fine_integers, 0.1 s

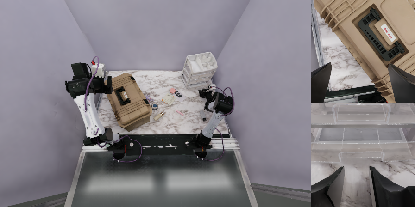R 482 -416 51, 97 23 -9, 23 -97 3, 37. L 269 339 371, 70 -12 -71, -17 -99 0, 86. Camera -173 42 953, 49 -2 -87, -2 -100 1
48183,-41608,5054,-22058,-2846,-20200,3680,26855,33874,37143,28361,-2408,11743,8593

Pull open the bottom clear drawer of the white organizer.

48794,-42117,4032,-22066,-2602,-20107,3772,26847,33874,37134,28365,-2401,11727,8700
